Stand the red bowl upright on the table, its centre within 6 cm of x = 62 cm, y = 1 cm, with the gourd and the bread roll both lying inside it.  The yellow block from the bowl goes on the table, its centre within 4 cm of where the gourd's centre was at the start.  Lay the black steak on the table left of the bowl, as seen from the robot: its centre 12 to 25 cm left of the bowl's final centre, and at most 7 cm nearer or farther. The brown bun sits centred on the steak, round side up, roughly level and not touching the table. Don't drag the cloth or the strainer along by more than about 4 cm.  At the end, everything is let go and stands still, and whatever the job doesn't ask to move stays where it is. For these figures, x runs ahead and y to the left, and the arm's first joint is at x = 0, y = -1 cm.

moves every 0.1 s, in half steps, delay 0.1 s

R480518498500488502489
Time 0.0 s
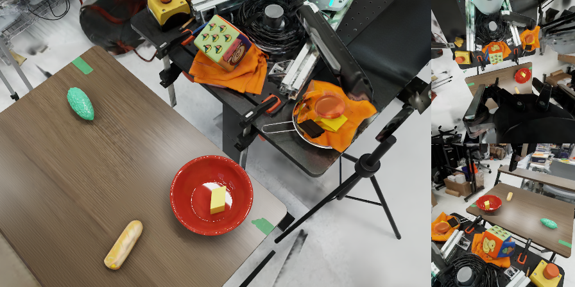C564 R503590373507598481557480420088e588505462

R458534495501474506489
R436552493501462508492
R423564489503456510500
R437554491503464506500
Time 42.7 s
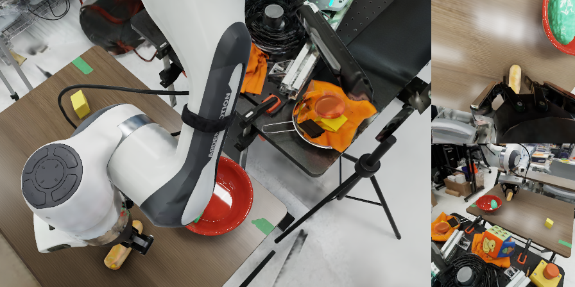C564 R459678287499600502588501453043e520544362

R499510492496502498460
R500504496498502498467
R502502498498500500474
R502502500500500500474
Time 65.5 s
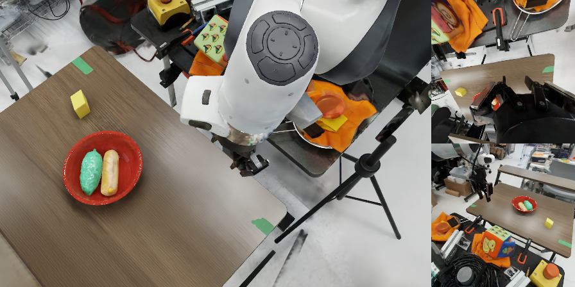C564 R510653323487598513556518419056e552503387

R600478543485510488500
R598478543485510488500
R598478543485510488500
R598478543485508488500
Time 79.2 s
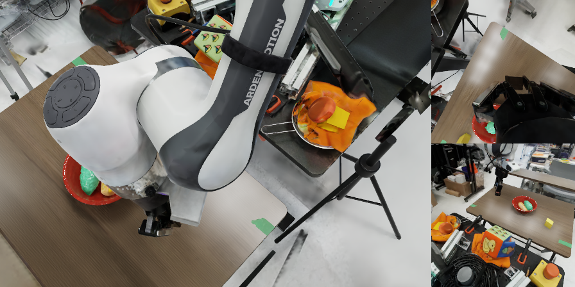C564 R484663295520598494478499402043e537526366

R491576469
R497570472
R497562473
R499554474
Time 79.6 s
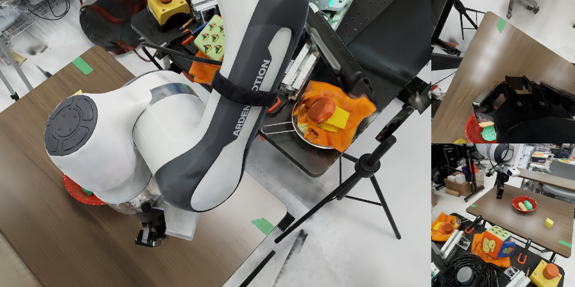C564 R483670294520598497478501402043e535532362

R501546476
R501544476
R502542478
R502544478
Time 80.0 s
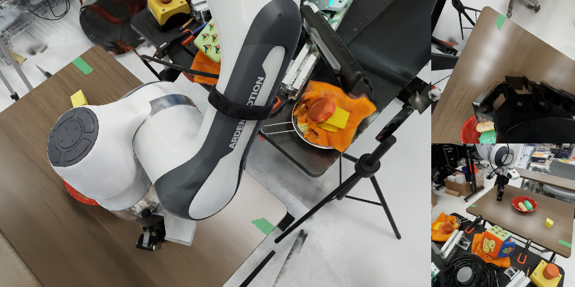C564 R482674293520598497478502403043e534535361

R502544480
R500538480
R500534480
R500528478
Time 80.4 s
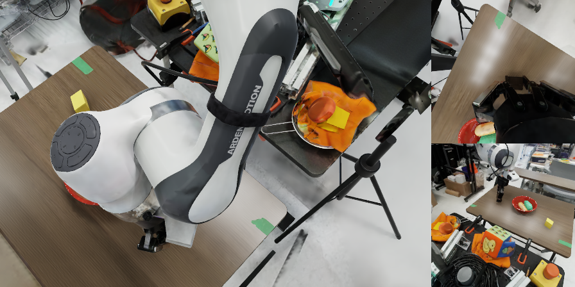C564 R482676293521598497477502403043e534536360

R500526478
R500524480
R502526480
R502524484
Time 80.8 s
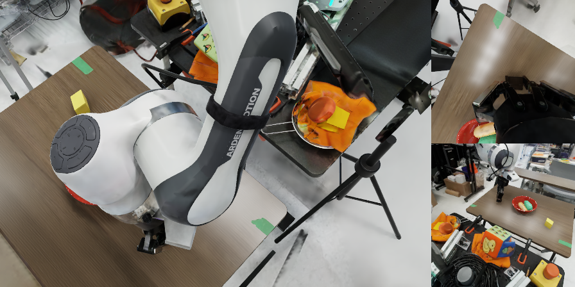C564 R483677292521598496477501403043e534538359

R499518490
R499510494
hold
hold
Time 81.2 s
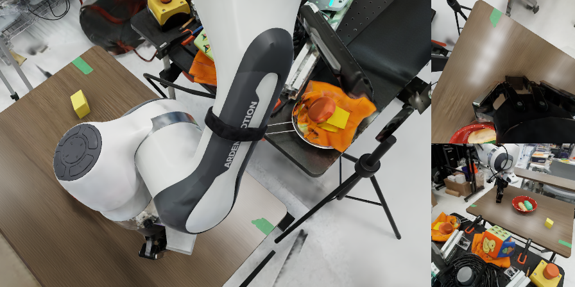C564 R483679290522598495478500402043e533540358

hold
R500498504
R500498504
R500498504
R500498504
R500498504
R502498504
R502498504
R502498504
R502498504
R502498504
R502498504
R502498504
R502498502
R504498502500500500524
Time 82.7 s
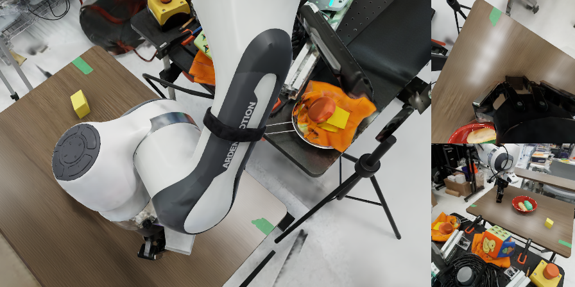C564 R482679290522598495478500402042e533540358

R504498502500500500524
R504498502500500500524
R502498500500500500516
R502496500500500500506
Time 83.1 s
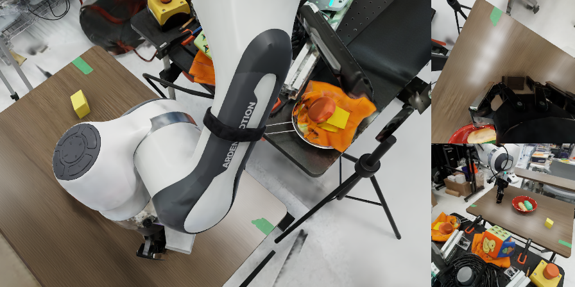C564 R482680291522598496478500402066e533540358

R502496498
R502496498
R502496498
R502496498
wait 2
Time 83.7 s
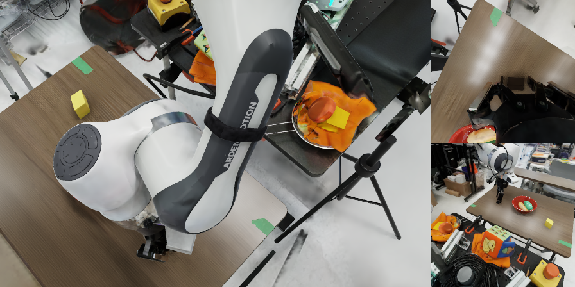C564 R483679291522598495478500402066e533540358

hold
R500468502500500500510
R500436502500500500510
R509394511502506496506
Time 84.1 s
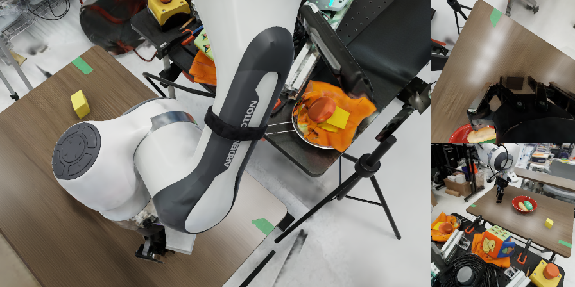C564 R482677290521598495478499402077e534537360

R522364521507512493500
R542378541509516491500
R558404557511516493500
R571432570511514493500
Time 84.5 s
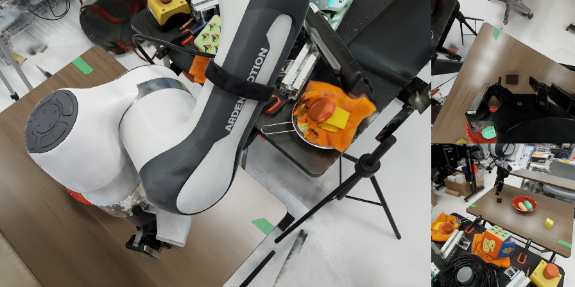C564 R485659292525597493473501404076e538527364

R556464560510510497500
R557480565510510497500
R557488567510512499500
R561490571510512499500
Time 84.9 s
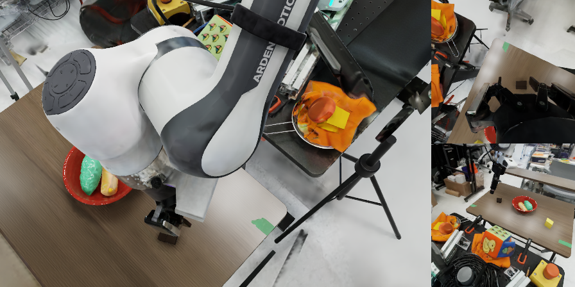C564 R495655300529596496468505405076e542518370

R546490555508510503500
R548488556506512503500
R552486556506512503500
R559486563506514501500
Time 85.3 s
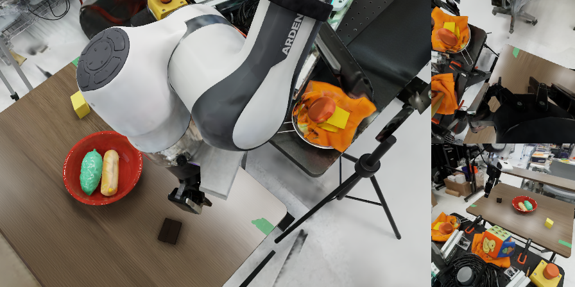C564 R504654309531595497464509407076e545513375

R545486549506512501500
R547484549504512500500
R549484552504514500500e506460555
R556484556504514500500
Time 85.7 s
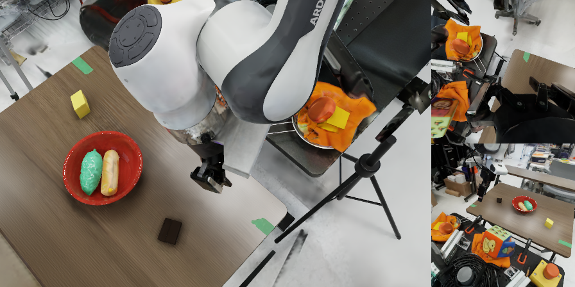C564 R513654317533594499460513409076e548508381

R546484543504512502500
R550482544504512502500
R553482546504512502500
R561484553506514503500
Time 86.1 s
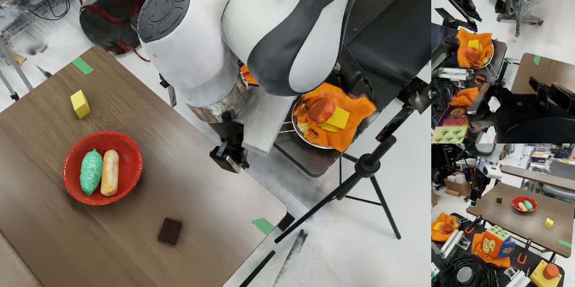C564 R522653325535594499456516412076e549503388

R546484539504512502500
R546484541504512502500
R548482541504512502500
R555482548504514502500
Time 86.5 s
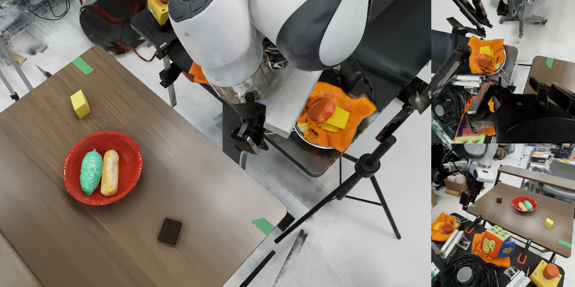C564 R531652334537593501452519414076e550500394

R542482535502512502500
R546482537502512502500
R544482535502512502500
R545482533502512502500
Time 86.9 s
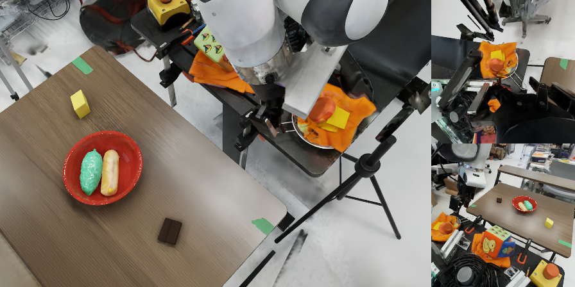C564 R540651342538592502449523417076e551497401

R539482528502512502500
R527484515500510504500
R519484508500510504500
R514486504500508504500
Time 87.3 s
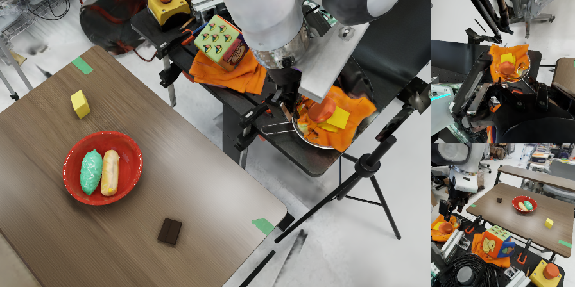C564 R547651348540592502446525419076e551495407

R510488499500508504500
R506490497498508504500
R505490494497506506500
R505490492497506506500
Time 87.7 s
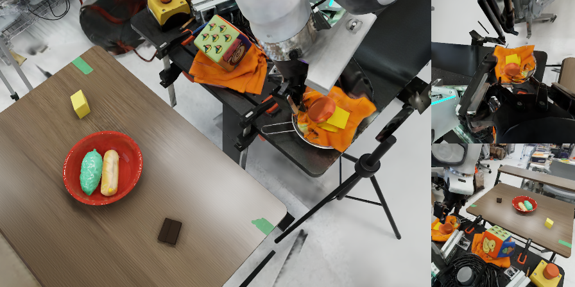C564 R549650351540591502446526420076e551494410

R507490491498508504500
R505490490500508504500
R500490486498508504500
R496490481497506506500
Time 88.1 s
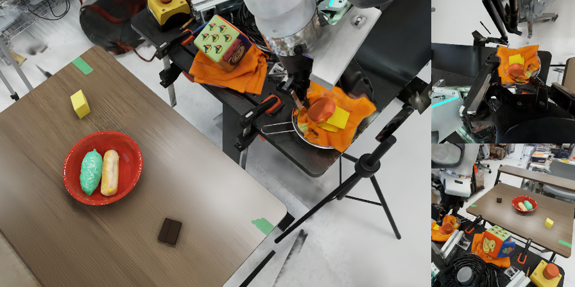C564 R552650353541591503445527421076e551494412

R492490477497506506500
R490492477497506506500
R490492477497506506500
R490492477497504506500
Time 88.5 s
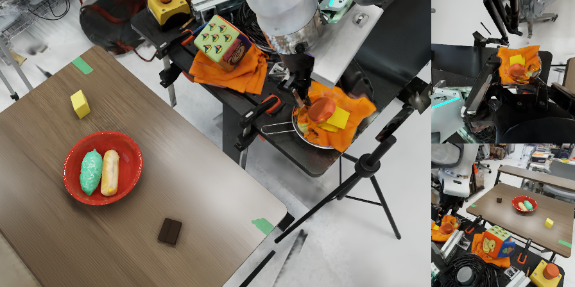C564 R552650353540591502444527422076e551493413

R492494481498504504500
R494494485
R493496489
R495498493
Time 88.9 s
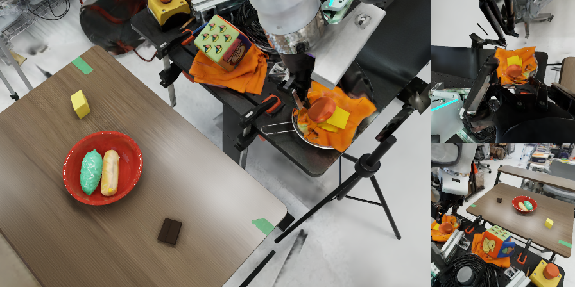C564 R551649351539592500442525422076e551493414

R494500495
R496502500
R496502502
R498504502
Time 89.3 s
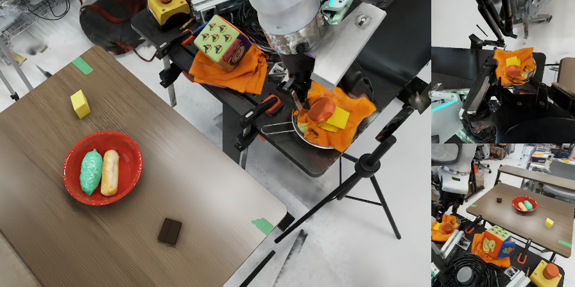C564 R551648350539592500442524422076e551493414

R498504502
R498504502
R498504502
R498504502
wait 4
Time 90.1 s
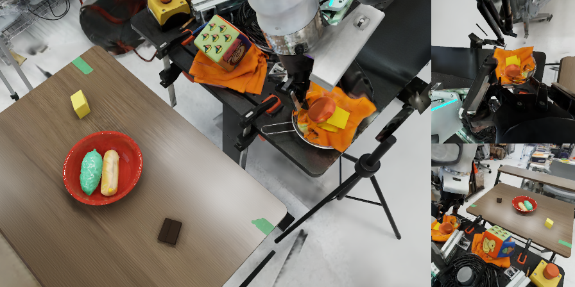C564 R550649350539592500442524422076e551493413

hold
hold
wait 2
R512524499506506505500
R520546500509510509500
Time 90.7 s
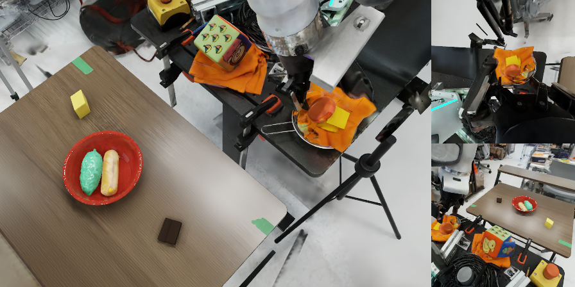C564 R551649351539592501442525422076e551494411

R520548498509512511500
R519556496509512513500
R515554494507512513500
R509542491505512511500
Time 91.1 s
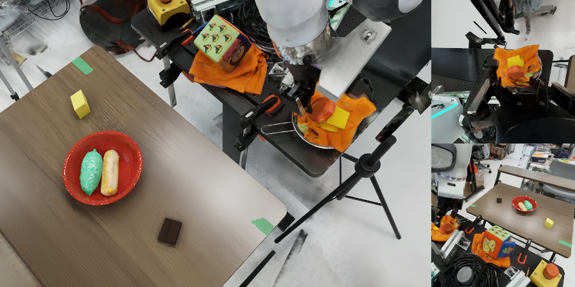C564 R554655351536593504438527426076e554495405

R505538492501508508500
R503534492499506506500
R501524492497504506500
R501524494497502506500
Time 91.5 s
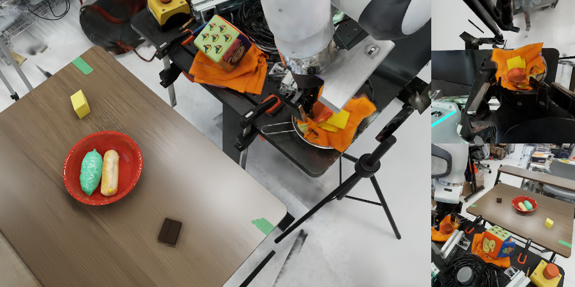C564 R556660351535593505436528429076e556497399

R501524494495502506500
R501524494495502506500
R500524496495500506500
R498526496495500506500
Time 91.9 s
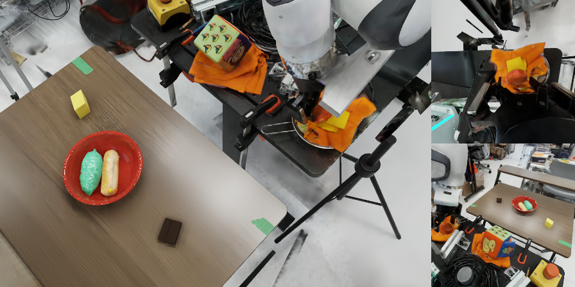C564 R557662351535593505436528429076e558499395

R498526496495500506500
R496520498497500506500
R494516497497500506500
R492510497495502506500
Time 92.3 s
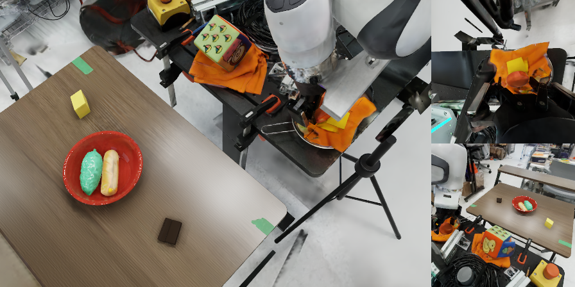C564 R558665351535593506436529429076e558500392

R492506495495502506500
R492504497495502506500
R492504497495500506500
R494504499495500506500
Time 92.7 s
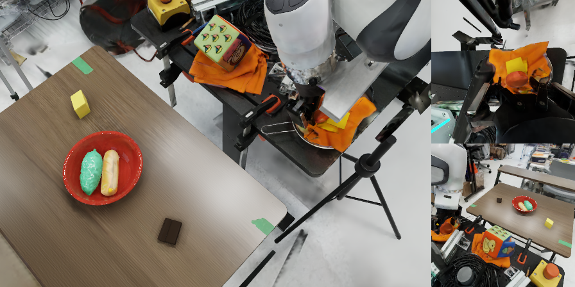C564 R557665350535594504435527429076e559501391

R498504502
R500502504
R501500506
R500498504
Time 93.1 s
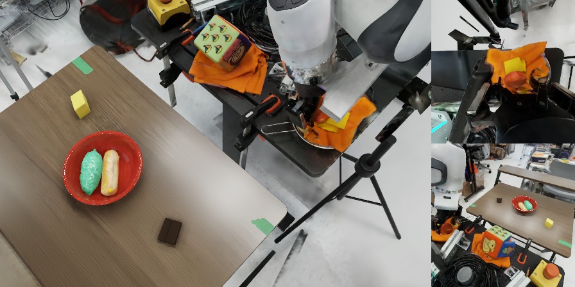C564 R557666350533594503435525428076e559501391

R500498504
R500498504
R500498504
hold
hold
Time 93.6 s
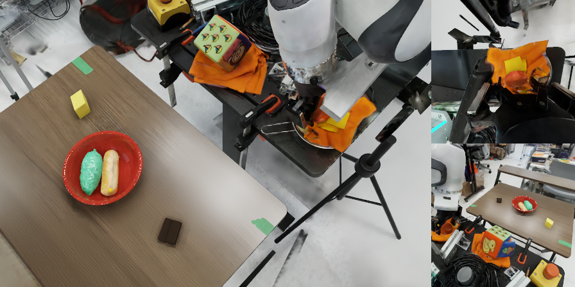C564 R557666351532595504435525429076e560501391

R500496498
R500496498
R500496498
R500496498
R500496498
R500496498
R500496498
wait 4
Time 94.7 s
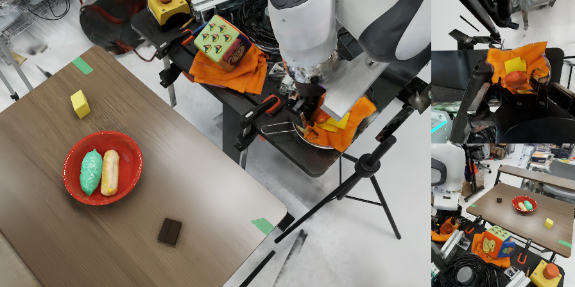C564 R557666350533594503435525428076e559501391

hold
R500500502502500500460
R500500502502500500460
R500500500502500500460
R500500500502500500460
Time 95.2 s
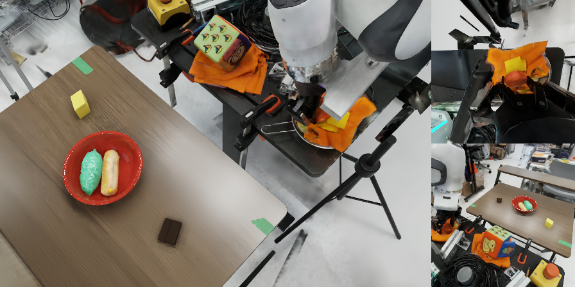C564 R557666351533594503435525429058e559501392

R500500500502500498460
R500500500502500498460
R502500500502500498460
hold
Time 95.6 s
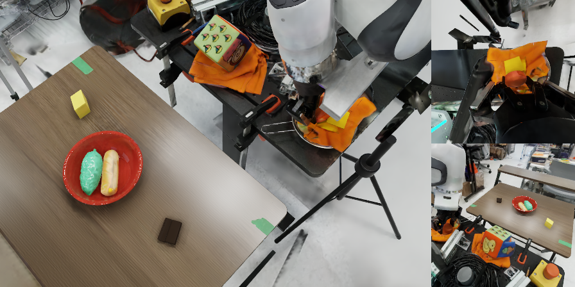C564 R557666351532595503435525428058e559501392

hold
hold
hold
R498492498
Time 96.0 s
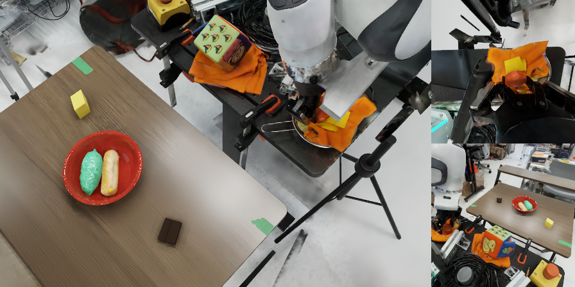C564 R557666351533594504435526429058e559501392

R494486497
R492478495
R492474497
R492468499
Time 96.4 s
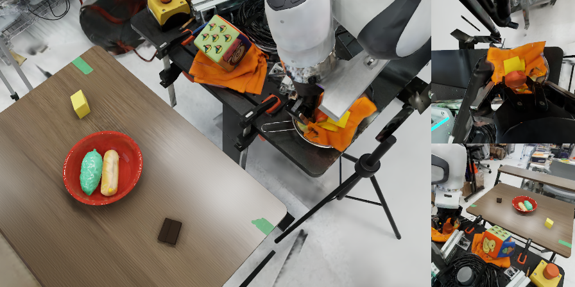C564 R556664350533594505435526429058e558500394

R494466503
R489454505
R489446505
R494456503
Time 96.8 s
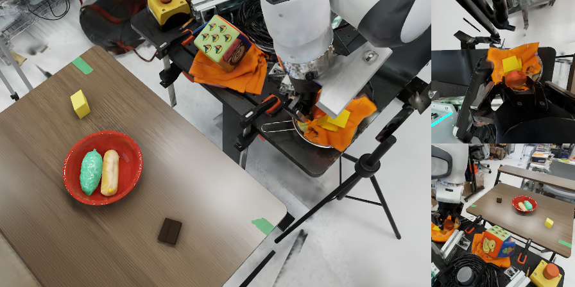C564 R553659350533594505435527429058e556497399

R502468504
R505484507
R503494506
R501498506
